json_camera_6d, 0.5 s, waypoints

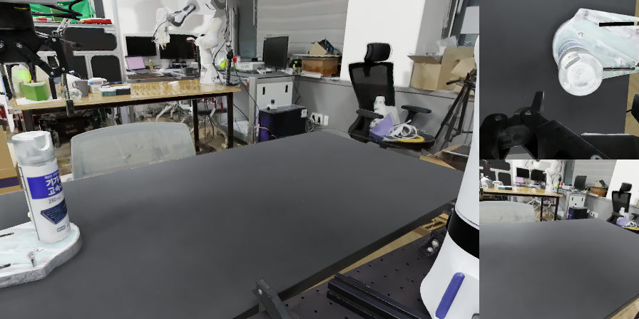R -369 -100 532, 0 94 35, -88 16 -44, 88. Camera 383, 0 -94 -35
{"arm": {"position": [-0.369, -0.100, 0.532], "rotation": [0.473, 0.305, -0.827, -0.881, 0.163, -0.444], "gripper": 0.088}}

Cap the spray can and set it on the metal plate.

{"arm": {"position": [-0.368, -0.098, 0.533], "rotation": [0.472, 0.304, -0.827, -0.881, 0.164, -0.443], "gripper": 0.088}}
